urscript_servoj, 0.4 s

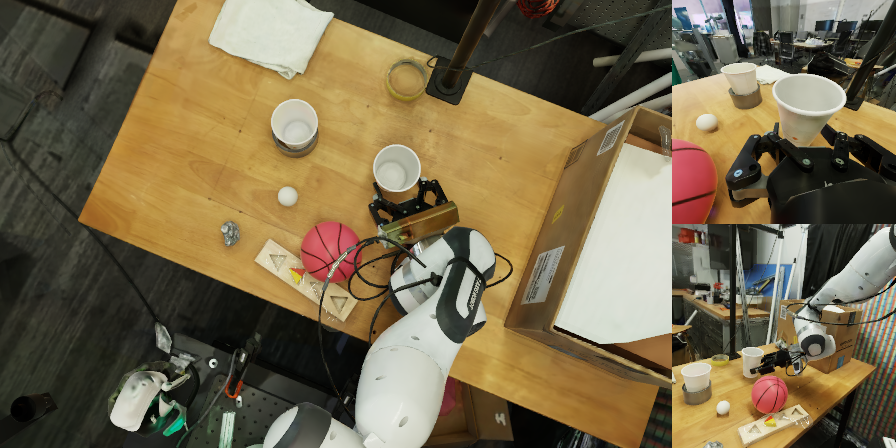R joints -36 26 22 -123 98 135 33, 651 -14 57, 66 64 -40, 69 -72 -1, 72. Camera 368 -11 1361, 12 5 -99, 39 -92 0
servoj([-0.6317, 0.4527, 0.3910, -2.1522, 1.7167, 2.3513, 0.5769])
rq_move(33)

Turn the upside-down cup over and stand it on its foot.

servoj([-0.6372, 0.5084, 0.3773, -2.1274, 1.7005, 2.3487, 0.5465])
rq_move(32)
